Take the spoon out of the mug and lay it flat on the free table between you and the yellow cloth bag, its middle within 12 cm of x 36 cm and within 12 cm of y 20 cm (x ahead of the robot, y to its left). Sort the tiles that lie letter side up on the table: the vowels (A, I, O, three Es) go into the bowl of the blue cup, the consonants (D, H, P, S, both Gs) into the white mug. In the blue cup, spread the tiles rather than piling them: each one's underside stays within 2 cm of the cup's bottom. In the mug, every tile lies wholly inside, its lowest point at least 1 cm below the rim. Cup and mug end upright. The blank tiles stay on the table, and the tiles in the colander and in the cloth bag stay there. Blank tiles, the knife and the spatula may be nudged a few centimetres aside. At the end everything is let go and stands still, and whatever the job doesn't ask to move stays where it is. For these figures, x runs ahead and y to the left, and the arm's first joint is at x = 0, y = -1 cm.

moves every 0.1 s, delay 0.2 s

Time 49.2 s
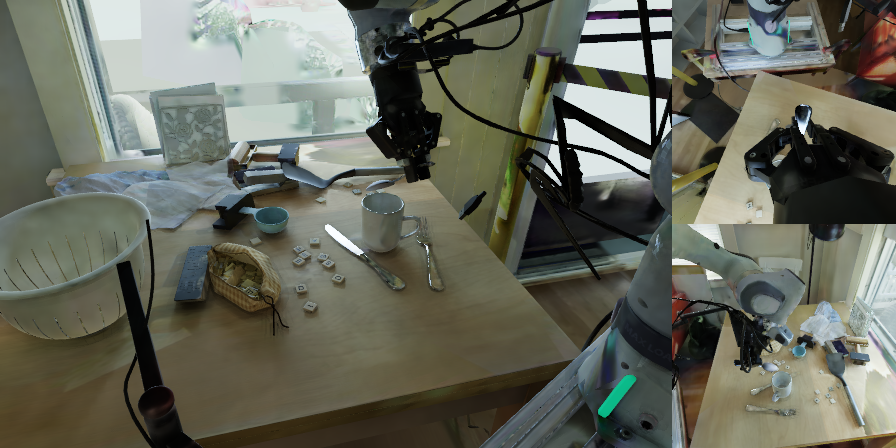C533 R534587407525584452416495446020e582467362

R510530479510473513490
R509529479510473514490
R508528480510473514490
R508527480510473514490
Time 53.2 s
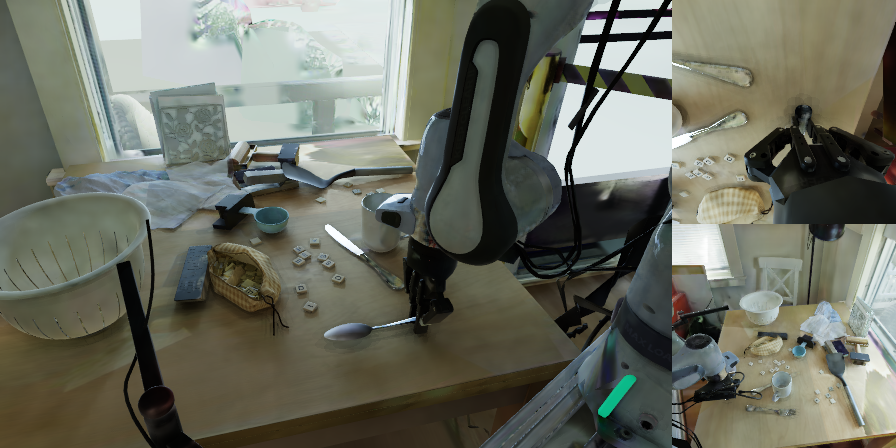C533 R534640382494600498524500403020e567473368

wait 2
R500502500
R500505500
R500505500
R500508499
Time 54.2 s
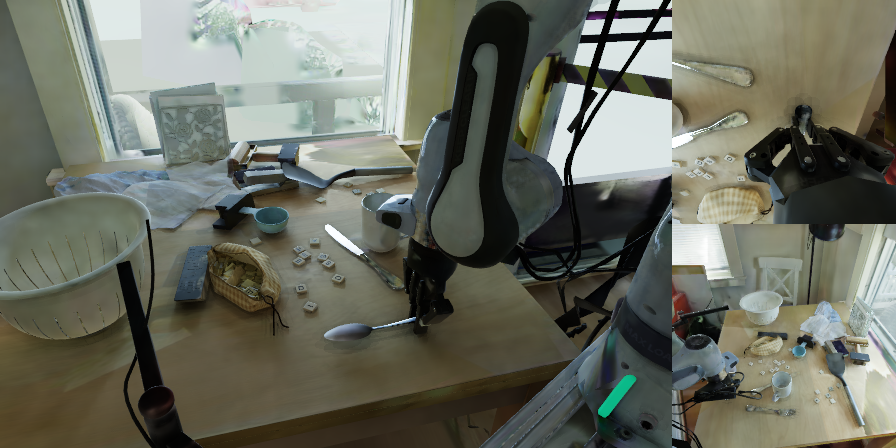C533 R534640383493600499525501403020e566473368

R498512499
R500500500500500500490
hold
hold
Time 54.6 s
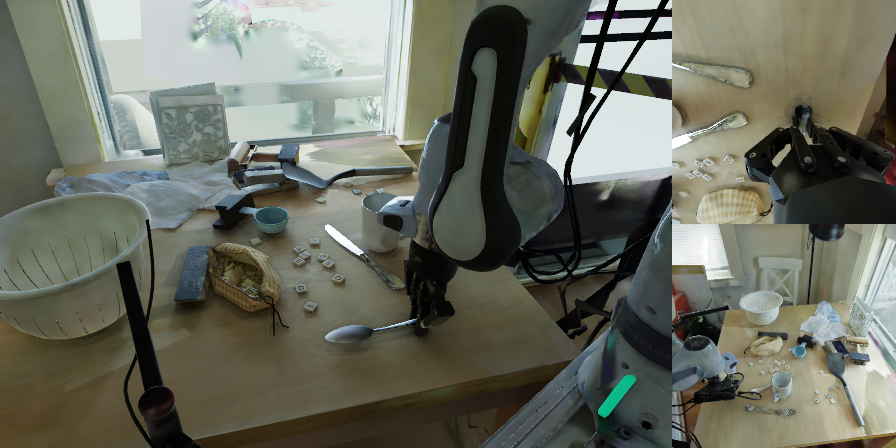C533 R535641383493600500525501403020e566474369

hold
R500500500500500500517
R500500500500500500517
R500500500500500500517
R500500500500500500508
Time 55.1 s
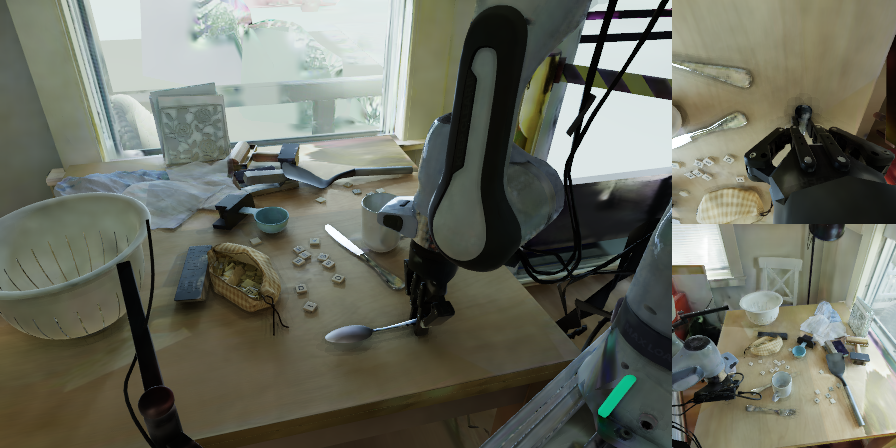C533 R535641383493600500525501403024e566474369

R500488500
R500476500
R497468501
R495463501
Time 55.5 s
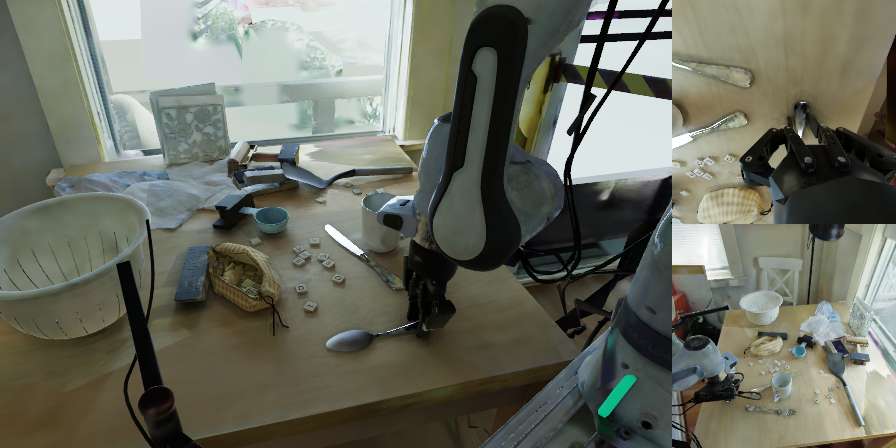C533 R534640383493600500525502403037e567473367

R484466507
R475472512500501498500
R472480514
R465487517499501497500
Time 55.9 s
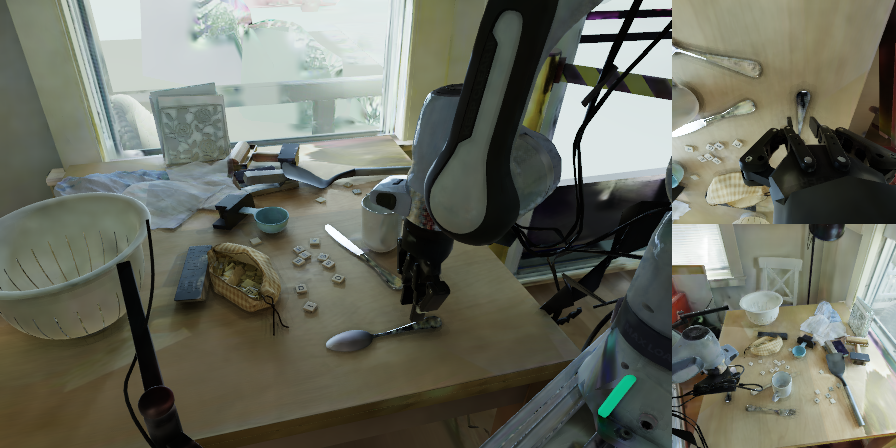C533 R531632384492600500526502403037e574468360

R460493518499501497500
R455496519499501497500
R452502520499501497500
R451507520498500496500
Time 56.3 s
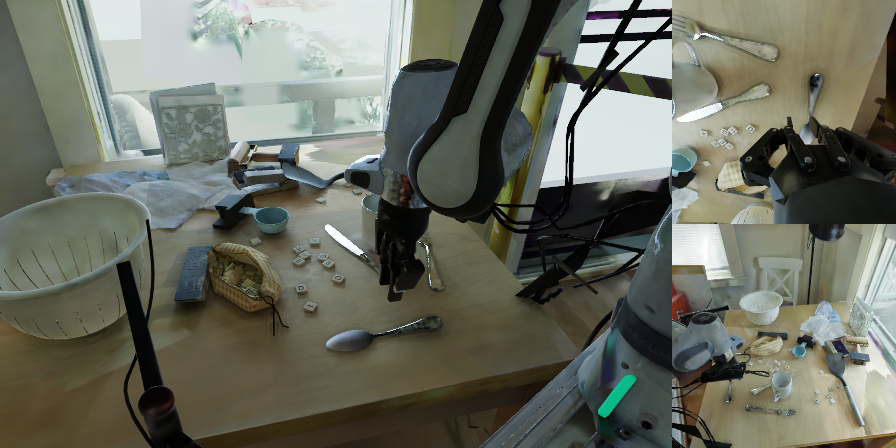C533 R521626389493600501526503404037e577467358

R451511520497500496500
R450514520497501496500
R450516520498501496500
R449517520498501495500
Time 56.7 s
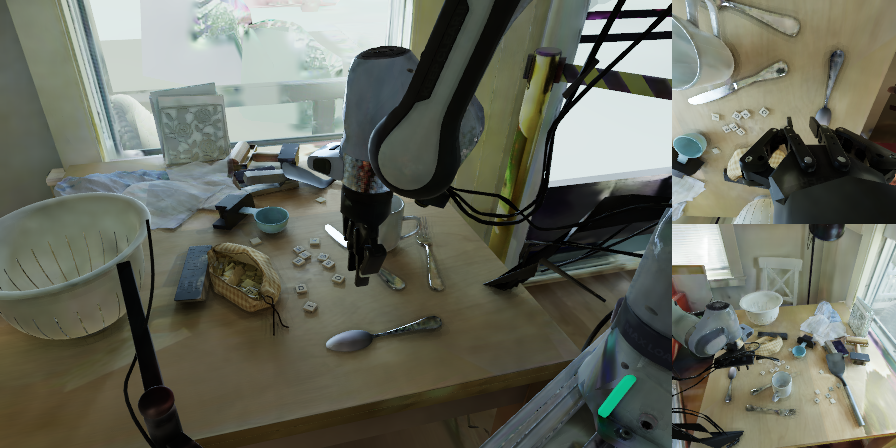C533 R509624396494600502527503404037e573469361

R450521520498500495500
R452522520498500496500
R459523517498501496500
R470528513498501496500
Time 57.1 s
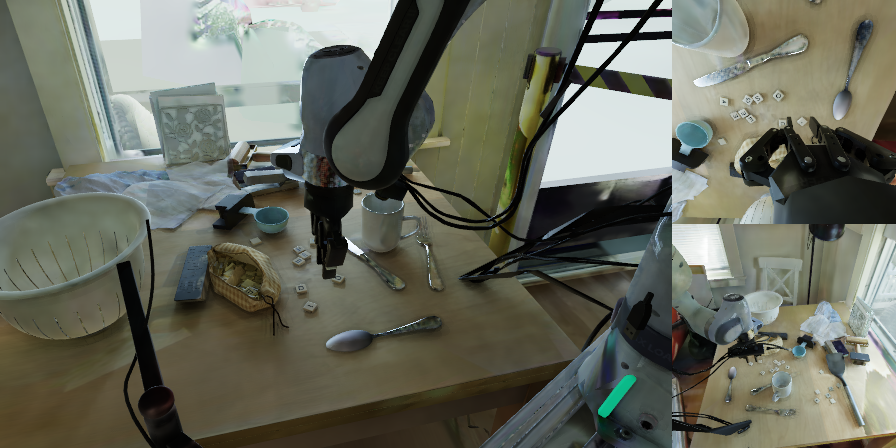C533 R495626402496600501528502404037e565474367

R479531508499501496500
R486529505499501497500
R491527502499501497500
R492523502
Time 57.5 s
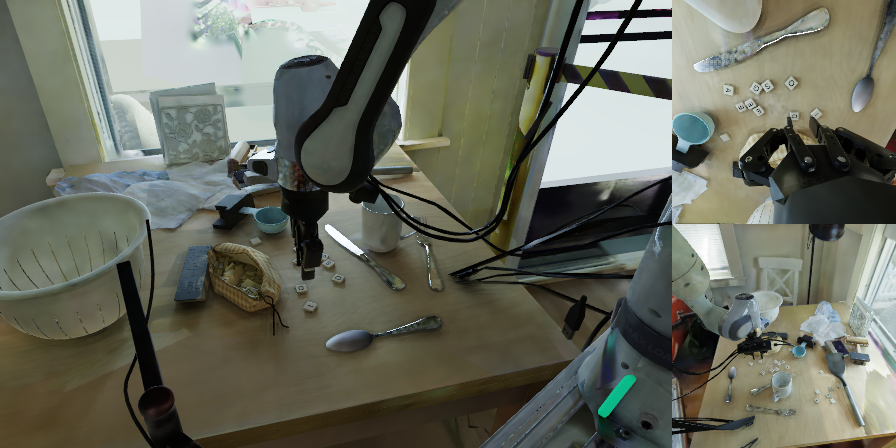C533 R488631405497600501528501404037e558479372

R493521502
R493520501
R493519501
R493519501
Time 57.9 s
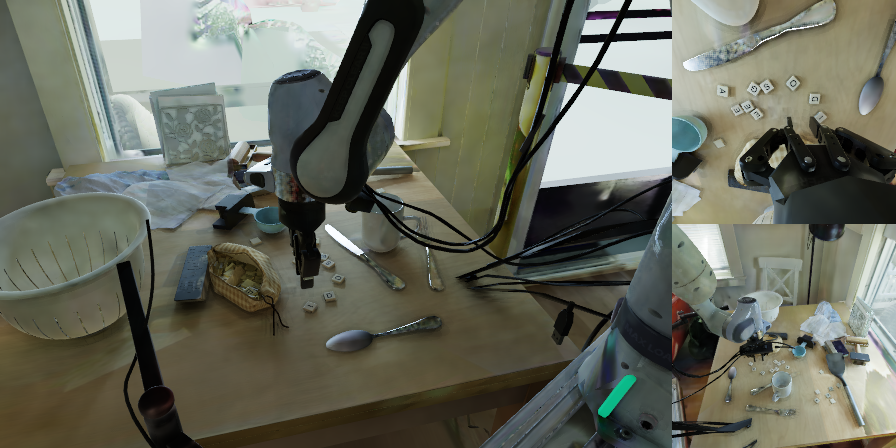C533 R488635406499600500528500404037e555482374

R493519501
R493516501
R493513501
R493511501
